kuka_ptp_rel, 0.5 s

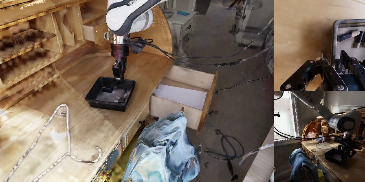R joints 4 48 6 -80 5 124 -25, 693 143 43, -10 14 -98, -52 84 17, 34. Camera 148 613 525, 55 -58 -60, -73 -69 0

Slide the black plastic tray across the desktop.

PTP_REL {A1 0.04, A2 -0.06, A3 0.01, A4 -0.06, A5 0.00, A6 0.01, A7 0.05}
GRIP(34.6)
